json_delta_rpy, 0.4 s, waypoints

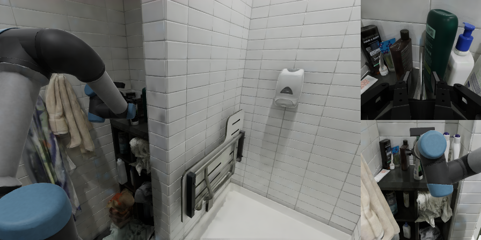R 694 387 271, 90 2 -43, 2 -100 0, 34. Camera -98 -383 536, 83 45 -34, 48 -88 0

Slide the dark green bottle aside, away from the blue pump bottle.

{"arm": {"position": {"x": -4.6, "y": 0.7, "z": 33.0}, "rotation": {"roll": 0.1, "pitch": -0.2, "yaw": -0.9}}}
